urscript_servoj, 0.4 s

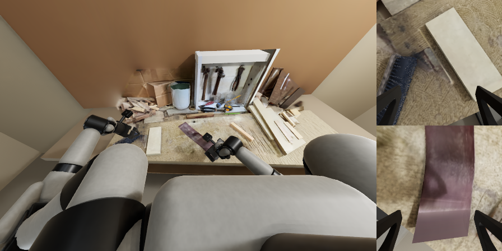R joints 7 37 -35 -134 6 77 2, 410 -88 57, 42 12 -90, 65 -73 21, 89. L joints 15 58 28 -121 21 59 -48, 487 409 156, 49 -22 -84, -42 -91 -1, 89. Torso joints 680. Base. Camera 63 63 646, 70 0 -72, 0 -100 -1
servoj([0.1172, 0.6377, -0.6089, -2.3455, 0.1035, 1.3402, 0.0341]) # right
rq_move(3) # right
servoj([0.2650, 1.0140, 0.4850, -2.1138, 0.3649, 1.0347, -0.8323]) # left
rq_move(2) # left
set_torso([0.680])
set_base([0.000, 0.000, 0.0000])

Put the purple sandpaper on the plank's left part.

servoj([0.1147, 0.6412, -0.6089, -2.3332, 0.1034, 1.3237, 0.0282]) # right
rq_move(0) # right
rq_move(3) # left
